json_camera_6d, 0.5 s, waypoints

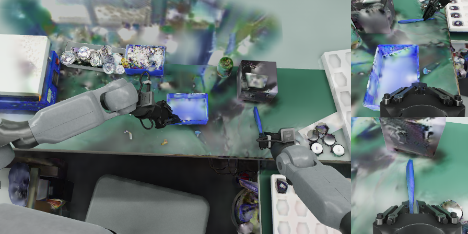R 313 61 1212, -7 -21 98, 99 -13 4, 17. L 17 16 1168, 63 23 74, 1 95 -31, 2. Camera 1184, 0 -30 -95
{"right": {"position": [0.313, 0.061, 1.212], "rotation": [-0.120, -0.969, -0.215, 0.990, -0.132, 0.042], "gripper": 0.017}, "left": {"position": [0.017, 0.016, 1.168], "rotation": [0.776, -0.199, -0.599, 0.009, 0.952, -0.306], "gripper": 0.002}}

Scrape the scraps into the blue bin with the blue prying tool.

{"right": {"position": [0.312, 0.061, 1.213], "rotation": [-0.120, -0.969, -0.215, 0.990, -0.132, 0.043], "gripper": 0.000}, "left": {"position": [0.019, 0.162, 1.116], "rotation": [0.767, -0.175, -0.617, -0.025, 0.953, -0.302], "gripper": 0.000}}
